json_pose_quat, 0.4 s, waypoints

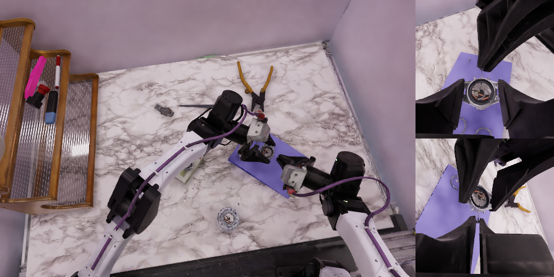R 322 -240 121, 59 74 -32, 71 -29 64, 5. L 346 -210 121, -39 -90 -21, -92 40 0, 49. Camera 74 -24 891, 39 -1 -92, -6 -100 -1
{"right": {"position": [0.322, -0.240, 0.121], "rotation": [0.044, -0.555, -0.593, -0.582], "gripper": 0.005}, "left": {"position": [0.346, -0.210, 0.121], "rotation": [0.525, 0.426, -0.652, 0.344], "gripper": 0.049}}

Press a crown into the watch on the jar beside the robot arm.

{"right": {"position": [0.328, -0.228, 0.120], "rotation": [0.039, -0.555, -0.591, -0.584], "gripper": 0.000}, "left": {"rotation": [0.524, 0.426, -0.652, 0.345], "gripper": 0.008}}
